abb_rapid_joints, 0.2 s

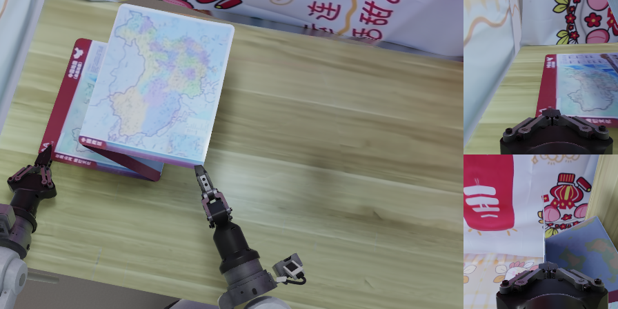R joints -66 64 -22 125 98 22 9, 399 99 189, 82 57 -1, -1 -1 -100, 1. L joints 102 -60 -49 -113 -35 14 -2, 417 423 8, 90 6 -43, 6 -100 -1, 0. Camera 175 -6 1110, 26 5 -96, 19 -98 0
T_ROB_R: MoveAbsJ [-65.6,63.7,-22.0,125.3,97.9,22.0,8.5], vmax, fine, tool0;
T_ROB_R: g_MoveTo 1.5;
T_ROB_L: MoveAbsJ [101.8,-59.6,-48.5,-112.7,-34.9,13.6,-2.3], vmax, fine, tool0;
T_ROB_L: g_MoveTo 0.0;

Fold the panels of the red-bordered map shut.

T_ROB_R: MoveAbsJ [-69.4,58.1,-17.0,131.9,99.6,25.1,8.6], vmax, fine, tool0;
T_ROB_R: g_MoveTo 0.0;
T_ROB_L: MoveAbsJ [101.8,-59.6,-48.1,-112.4,-35.1,14.3,-2.3], vmax, fine, tool0;
